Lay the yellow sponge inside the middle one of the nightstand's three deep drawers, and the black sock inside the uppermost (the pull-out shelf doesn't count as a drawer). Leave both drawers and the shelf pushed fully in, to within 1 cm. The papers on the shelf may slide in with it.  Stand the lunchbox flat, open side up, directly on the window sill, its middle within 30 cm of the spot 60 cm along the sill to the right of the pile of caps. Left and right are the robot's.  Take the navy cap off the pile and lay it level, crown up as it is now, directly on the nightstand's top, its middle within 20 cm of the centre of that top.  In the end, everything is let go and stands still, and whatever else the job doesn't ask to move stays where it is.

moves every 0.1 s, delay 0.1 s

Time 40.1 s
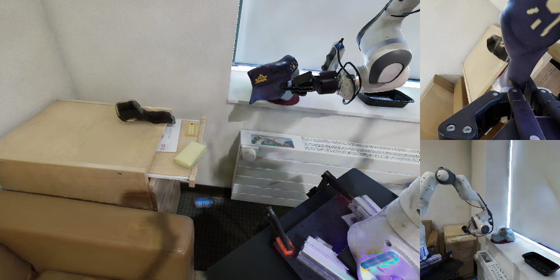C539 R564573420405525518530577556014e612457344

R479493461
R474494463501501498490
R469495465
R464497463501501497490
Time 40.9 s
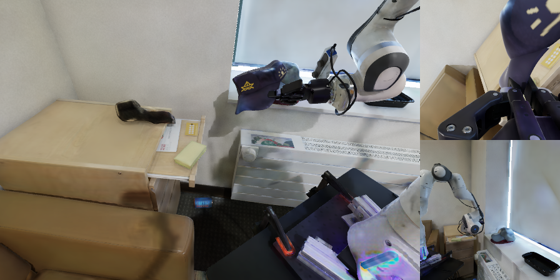C539 R548573401403523513526578558014e606451338

R467504478501501495490
R465504480501501495490
R464504483501501495490
R459505484501501495490
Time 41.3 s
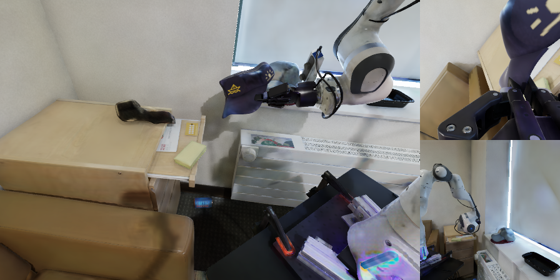C539 R538574397403523511525578558014e602450338

R466505486501501495490
R465506487501501495490
R463507489501501495490
R459508490501501495490
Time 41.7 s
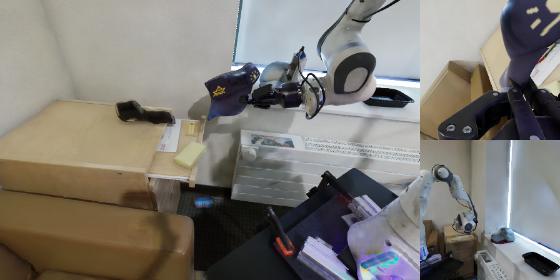C539 R525575394403523509524577559014e597450338

R466508490501501495490
R465510491501500496490
R463511493500500496490
R459512495500501496490
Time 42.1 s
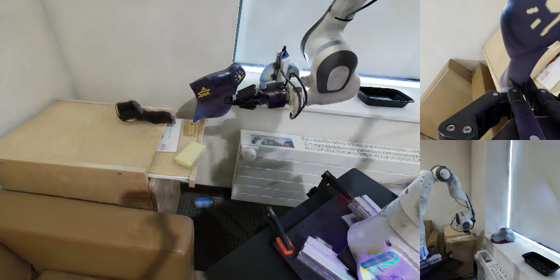C539 R513575391403524507524577560014e592450338

R465513497500501496490
R463513496501500496490
R461514497501500496490
R457514497501500497490
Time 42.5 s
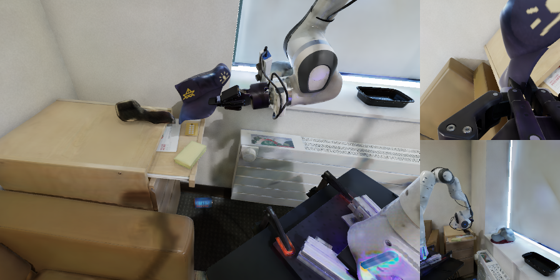C539 R501576390403525505523577560014e588452340

R464513497500501497490
R463514496500501496490
R462515496500501496490
R458515496500500496490
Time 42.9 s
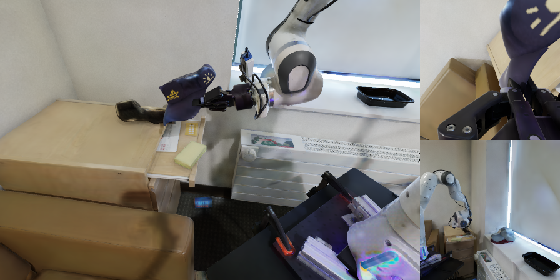C539 R489578389403525504522577560014e584454343

R464513496500500496490
R463514496501500496490
R461514497501501496490
R457515496500501496490
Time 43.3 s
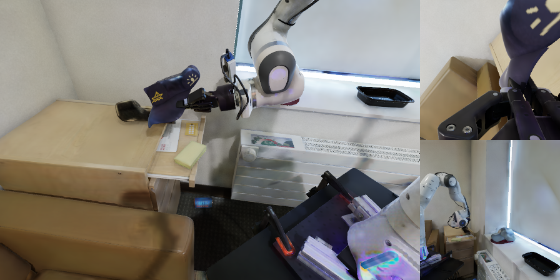C539 R477579388403525501521576561014e579458346

R464514496500501496490
R462514496500500496490
R461515496500500496490
R457515497500500496490
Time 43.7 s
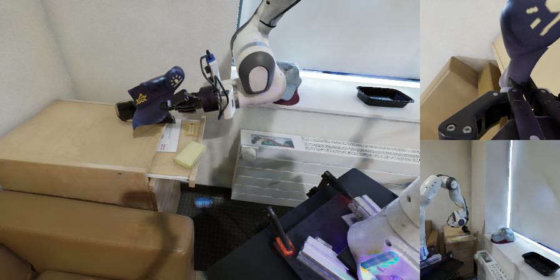C539 R465581386403526499520576562014e574461349

R464514497500501496490
R462514496500501496490
R460514496500501496490
R456514496500501496490
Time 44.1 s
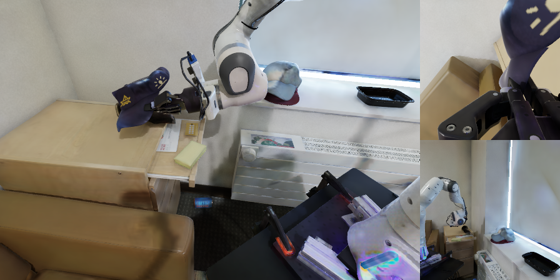C539 R453582385404526497519576563014e568466351

R463513496499501496490
R461514496499501496490
R460514496499501496490
R456515496498501496490
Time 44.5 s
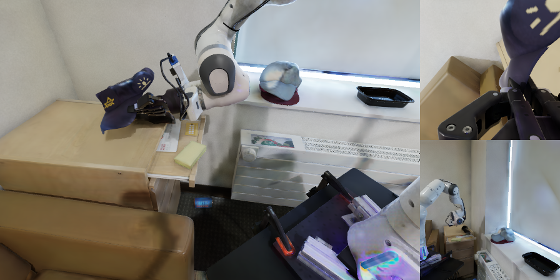C539 R441584384404527495518575564014e562471352

R463513497498501496490
R461516496498501496490
R460518497498501496490
R456521497498501496490
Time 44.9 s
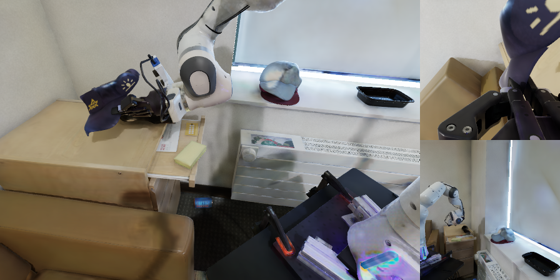C539 R429586383404527494517575564014e556477353

R466519497498501496490
R467526497498501496490
R468533498498500496490
R468537499499500496490
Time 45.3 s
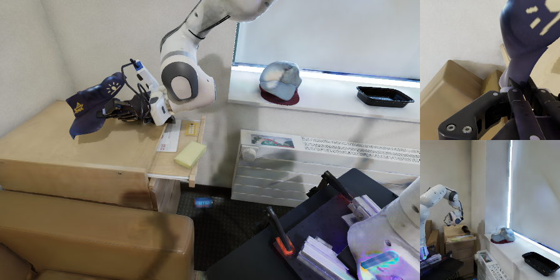C539 R419588382404527493516575564014e550483353

R471545500499500496490
R475549501499501496490
R479548501499501496490
R485538502499501496490
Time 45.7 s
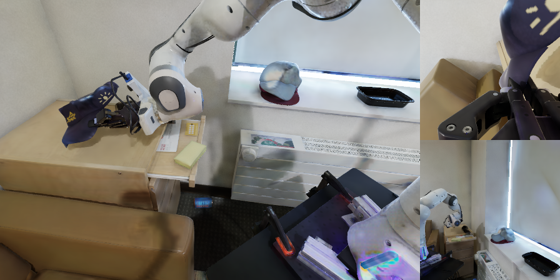C539 R411597381404527492516575564014e543494354

R488533502499501496490
R490527502499501496490
R492524501500501495490
R493523500500501495490
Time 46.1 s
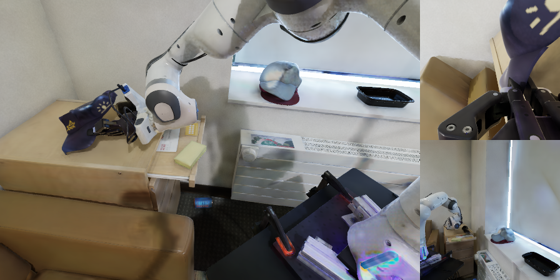C539 R406607382404526493516576563014e539504353

R494521498499500495490
R496519498499500495490
R498519498499500495490
R500519498499501495490
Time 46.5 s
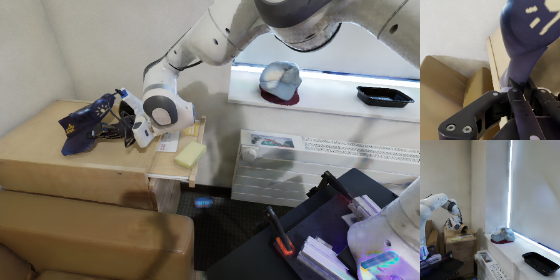C539 R404610383404526493516575564014e538509353

R500519498499501496490
R501517497499501496490
R501513497499500496490
R501510497500500496490
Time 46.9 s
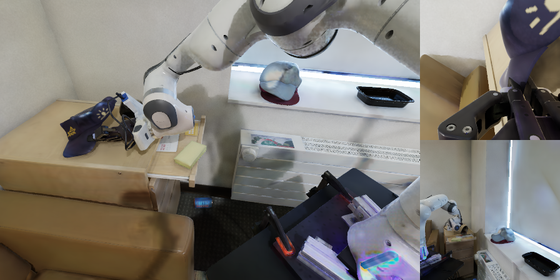C539 R404614383404527493517576563014e537511352

R500507497500500496490
R500506496500500496490
R501507495500500496490
R501507496499500496490
